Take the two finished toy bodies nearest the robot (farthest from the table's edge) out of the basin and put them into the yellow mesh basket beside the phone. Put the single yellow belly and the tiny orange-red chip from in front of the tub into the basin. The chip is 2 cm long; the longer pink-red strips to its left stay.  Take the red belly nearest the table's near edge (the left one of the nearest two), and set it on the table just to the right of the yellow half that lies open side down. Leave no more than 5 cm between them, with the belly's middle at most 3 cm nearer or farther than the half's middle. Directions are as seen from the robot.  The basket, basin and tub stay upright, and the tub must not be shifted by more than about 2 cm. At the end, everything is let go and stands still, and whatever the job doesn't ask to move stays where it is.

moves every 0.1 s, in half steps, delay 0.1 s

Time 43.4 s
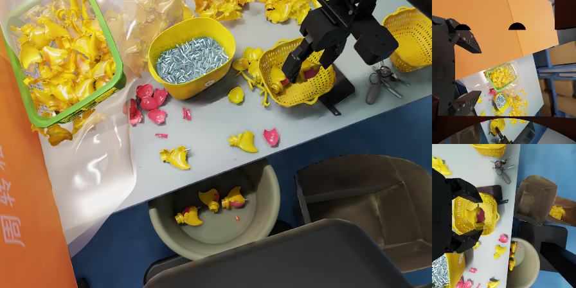C572 R557660344502600493411498454081e602588303 L406558282496583556600503503108e415523175

R495498503
R496498501
R496498501
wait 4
R499520498
R497540495
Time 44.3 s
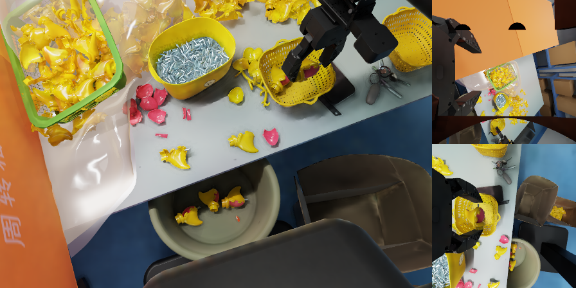C572 R557661345502600493411498454081e601589304 L406558282496583556600503503108e415523175

R500568487
R500584487
R500582487e490536493
R499572489e491526495
R505550497
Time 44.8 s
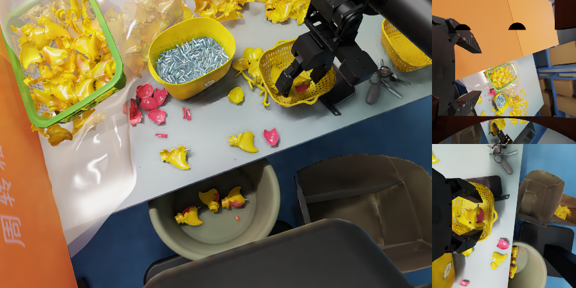C572 R556678343501600494411498454081e599597302 L406558282496583556600503503108e415523175

R502540492
R499520496500500500514
R501508496498500499511
R502502499501500498509
R502500501
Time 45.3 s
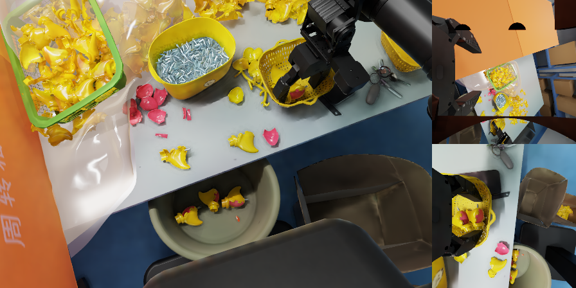C572 R556684343502600493411498454089e598601301 L406558282496583556600503503108e415523175

hold
R504502499
R504502499
hold
hold
hold
